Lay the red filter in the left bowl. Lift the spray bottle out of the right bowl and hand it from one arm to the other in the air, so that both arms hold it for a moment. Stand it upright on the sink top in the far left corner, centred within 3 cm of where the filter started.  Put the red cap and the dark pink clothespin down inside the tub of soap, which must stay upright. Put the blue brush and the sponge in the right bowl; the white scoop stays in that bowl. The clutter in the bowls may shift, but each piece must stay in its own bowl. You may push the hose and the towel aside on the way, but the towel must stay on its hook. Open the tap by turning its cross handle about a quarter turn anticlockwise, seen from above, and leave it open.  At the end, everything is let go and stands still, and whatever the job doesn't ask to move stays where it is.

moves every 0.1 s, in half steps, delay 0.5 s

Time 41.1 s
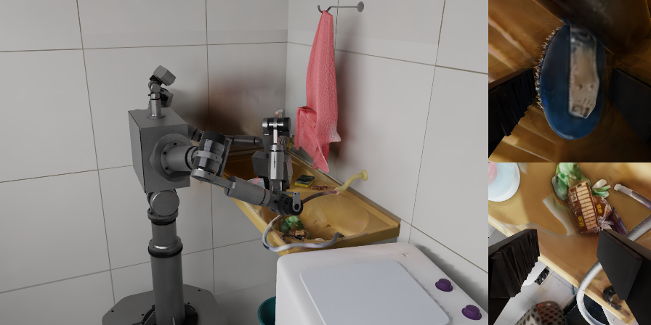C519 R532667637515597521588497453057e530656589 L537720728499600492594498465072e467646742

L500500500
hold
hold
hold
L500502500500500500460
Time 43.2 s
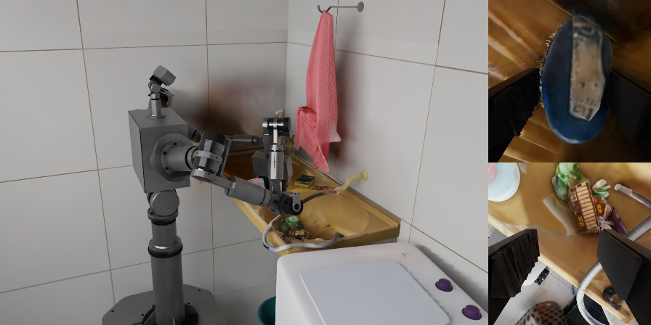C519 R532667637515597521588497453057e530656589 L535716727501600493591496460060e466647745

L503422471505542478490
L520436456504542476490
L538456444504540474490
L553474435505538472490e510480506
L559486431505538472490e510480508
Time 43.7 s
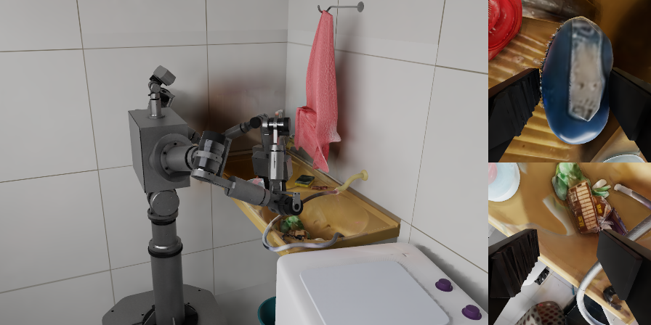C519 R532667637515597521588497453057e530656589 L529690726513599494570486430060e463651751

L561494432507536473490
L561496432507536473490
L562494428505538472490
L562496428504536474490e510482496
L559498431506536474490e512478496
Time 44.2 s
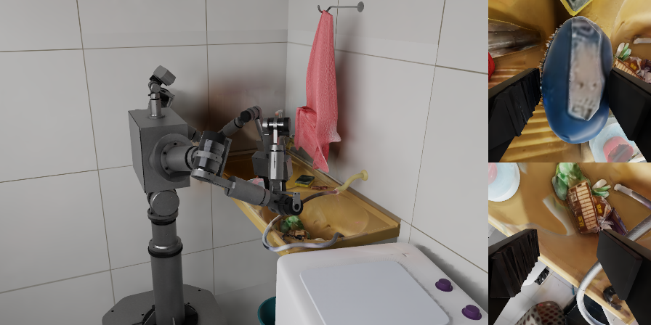C519 R532667637515597521588497453057e530656589 L540676709536592487529476407059e465647751

L557508437511540474490
L552518444513540475490
L541534454516540476490
L532548466522540479490
L524560480525538482490e503490497
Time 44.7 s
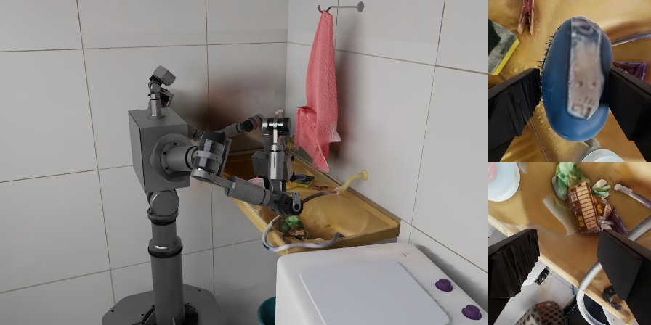C519 R532667637515597521588497453057e530656589 L556675691552582477493477403059e467644749

L514566488528536486490e505490498
L510566498527532487490
L505564498524530490490
L503566493519524491490
L498568488516516494490
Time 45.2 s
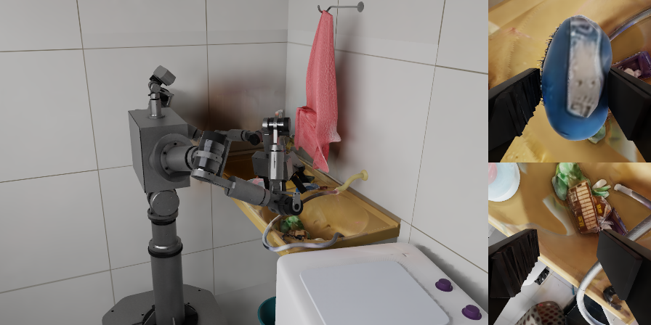C519 R532667637515597521588497453057e530656589 L568684678558574467453498412058e468643745

L495564485510510498490
L495556485504506500490
L496546488
L496536490e499496482
L497524492e501494492
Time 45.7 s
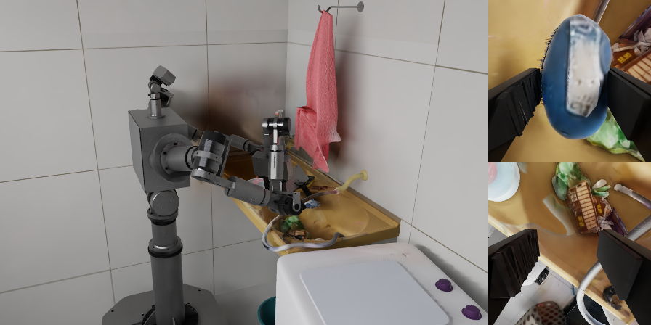C519 R532667637515597521588497453057e530656589 L570701677558575467432521430058e467643742

L500514500
L498506499
hold
hold
hold
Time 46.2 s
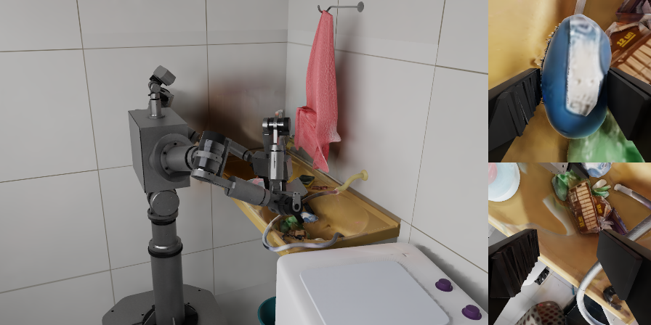C519 R532667637515597521588497453057e530656589 L569714673556575467429524434058e465644734

hold
L500500500501500498515
L500500500501500498515
L501500498500500500507
hold
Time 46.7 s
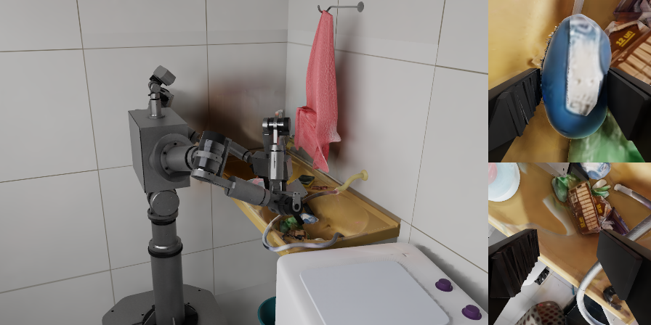C519 R532667637515597521588497453057e530656589 L569715672557575467429524434058e465644733

hold
hold
hold
hold
hold
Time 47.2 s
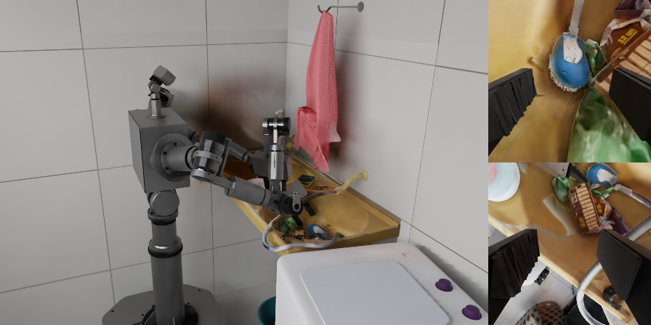C519 R532667637515597521588497453057e530656589 L569715673557575467429525434072e465644733

hold
L500486504
L501470509
L501438518495494502500
L500412530490488504500
L490408535480478507500
L484418543469466511500
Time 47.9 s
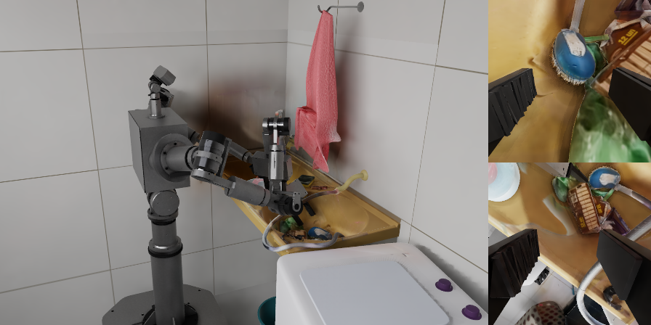C519 R532667637515597521588497453056e530656589 L569715673557575467429525434072e465644735

L478424543467462512500e495500574
L477428545469462513500e492500562
L478434547469460513500
L479440545469456513500
L483458551471452512500
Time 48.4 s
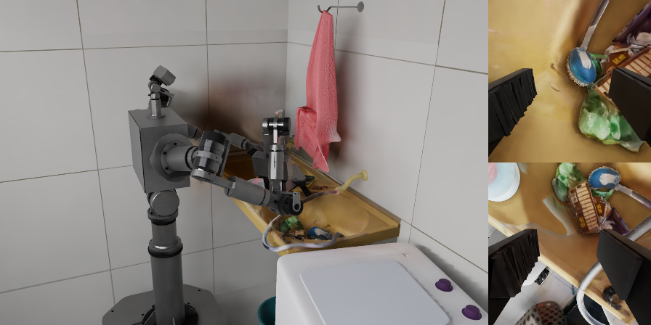C519 R532667637515597521588497453056e530656589 L567696679558574466438513423072e468642749

L487470553474450511500
L488488554478448510500
L490498550480446511500
L492500551480446511500
L491500553480446511500
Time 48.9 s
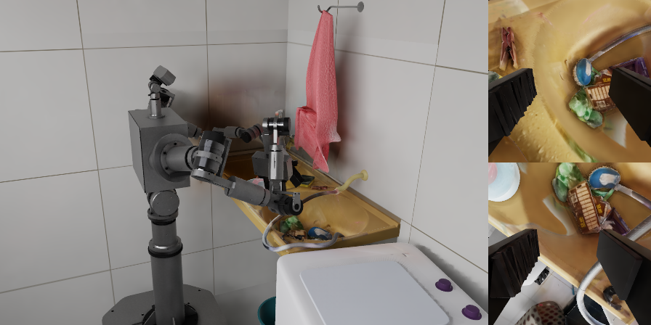C519 R532667637515597521588497453056e530656589 L561678691562572469475480405072e465644762

L491502553480446511500
L489502552480446511500
L499510549483448510500
L509518547482448512500
L522528535483454510500
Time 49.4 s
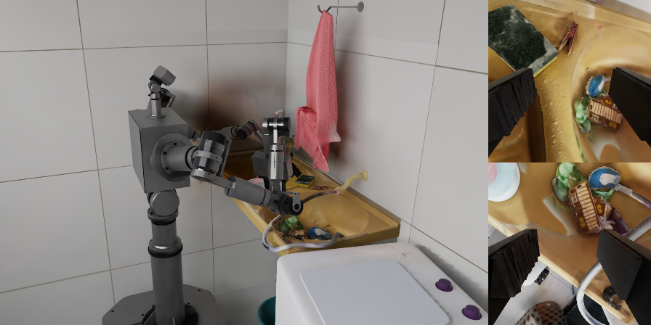C519 R532667637515597521588497453056e530656589 L558676707566574488528461412072e462648762

L532536528488462508500
L523526518491476505500
L516516509495486502500
L507506503497492501500e507486503
Le505490509
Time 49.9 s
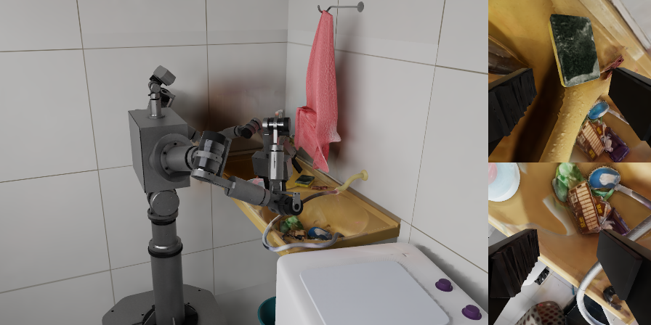C519 R532667637515597521588497453056e530656589 L558680721558581507570454446072e464648757

hold
hold
hold
hold
hold
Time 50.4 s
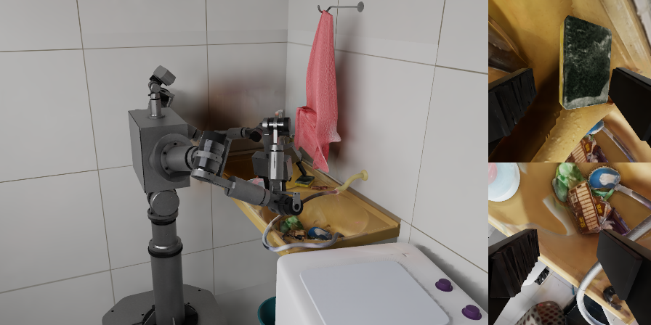C519 R532667637515597521588497453056e530656589 L563685724553584511580454462072e466645753

L507506499502502505500
L513510499505502509500
L518508499506502511500
L521510496506502511500
L525506491505502509500
L524504488504502506500e518450466
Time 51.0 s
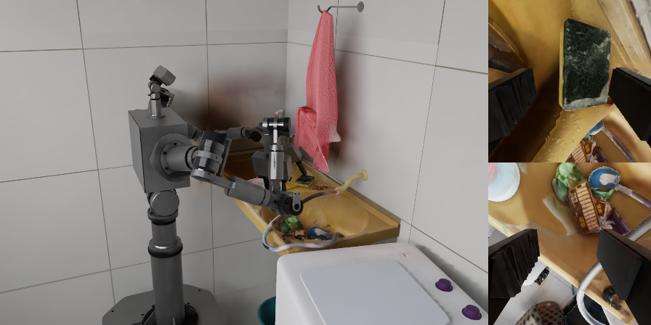C519 R532667637515597521588497453056e530656589 L563685725553584512581454462072e467644752

L517506490e512466481
L514512497
L507514499
L503512497
L503508497
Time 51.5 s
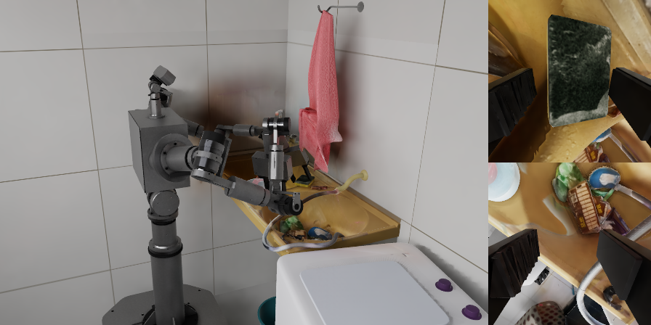C519 R532667637515597521588497453056e530656589 L569688723545588515584464458072e471635744

L502506501
hold
hold
hold
hold
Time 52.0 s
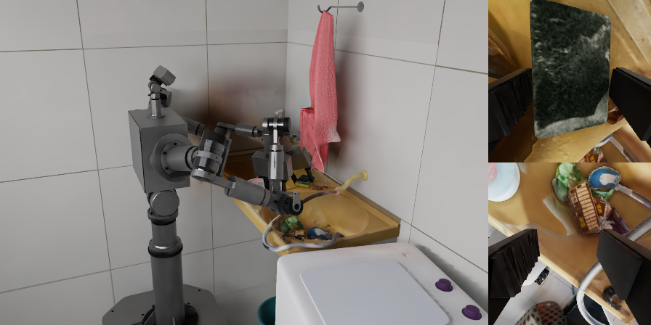C519 R532667637515597521588497453056e530656589 L571691723545588515584464458072e473631741

L500500500500500500460
L500500500500500500460
L500500500500500500460
L500500500500500500460
L500500500500500500460
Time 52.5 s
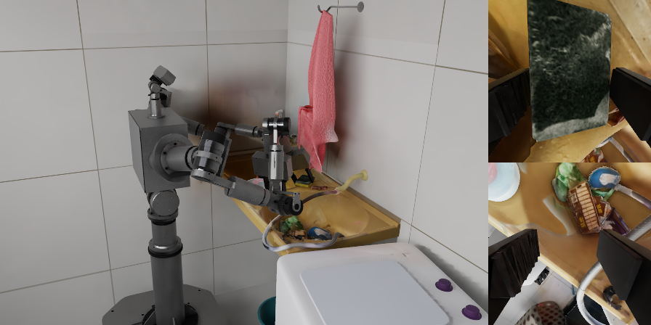C519 R532667637515597521588497453056e530656589 L571691723545588515584464458072e473631741

hold
hold
hold
hold
L487492501497500497490
